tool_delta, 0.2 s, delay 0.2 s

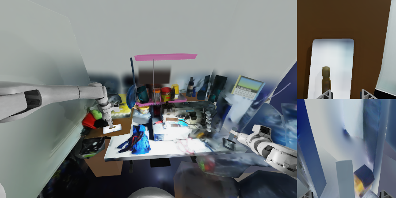R 640 508 403, 46 53 72, 83 5 -56, 75. L -319 557 540, -3 99 14, 35 14 -93, 31. Base. Camera 659, 0 49 87, 100 0 0

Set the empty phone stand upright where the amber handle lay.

done
